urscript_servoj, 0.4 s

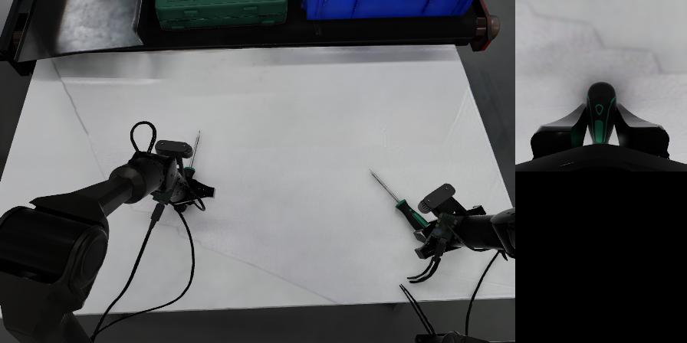R joints -23 96 -27 43 22 -94, 246 -328 18, 29 18 -94, -52 85 0, 31. L joints -17 111 -55 -1 28 -7, 344 198 18, 20 -3 -98, 15 99 0, 31. Camera 26 31 790, 44 0 -90, -3 -100 -1
servoj([-0.4054, 1.6675, -0.4708, 0.7581, 0.3895, -1.6378]) # right
rq_move(164) # right
servoj([-0.2909, 1.9289, -0.9683, -0.0192, 0.4929, -0.1154]) # left
rq_move(164) # left

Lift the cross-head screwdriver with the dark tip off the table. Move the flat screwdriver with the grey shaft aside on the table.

servoj([-0.3804, 1.5036, -0.4862, 0.4973, 0.4629, -1.4617]) # right
rq_move(255) # right
servoj([-0.3800, 1.8190, -1.0135, -0.0441, 0.6540, 0.0525]) # left
rq_move(255) # left
